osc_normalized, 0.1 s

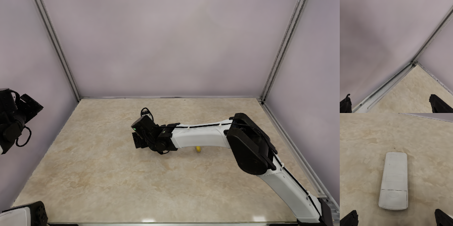R 375 103 69, 78 25 -58, 32 -95 2, 90. L 309 539 257, 76 56 -32, 64 -67 36, 90. Camera -166 7 644, 77 0 -64, 0 -100 -1

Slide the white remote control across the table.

[0.002, 0.004, 0.000, 0.000, 0.000, 0.000, -1.00, 0.000, 0.000, 0.000, 0.000, 0.000, 0.000, -1.00]
